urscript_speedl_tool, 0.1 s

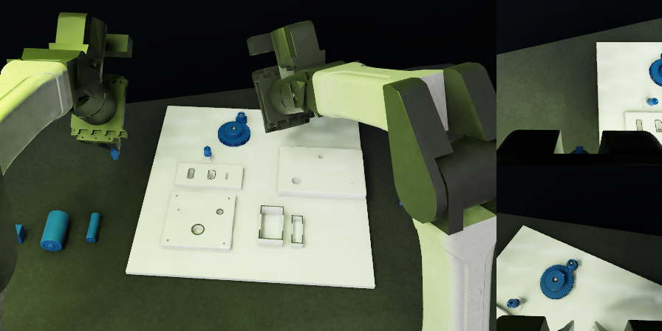R 43 640 659, -28 69 67, 93 3 36, 24. L -220 607 578, 3 83 56, 100 1 -7, 7. Camera 717, 0 75 66, 100 0 0

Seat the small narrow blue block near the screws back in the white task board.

speedl(in_tool([-0.086, 0.069, -0.099, -0.06, -0.05, 0.06]), a=5) # right
rq_move(173) # right
speedl(in_tool([0.023, 0.134, 0.021, -0.03, -0.05, 0.04]), a=5) # left
rq_move(255) # left
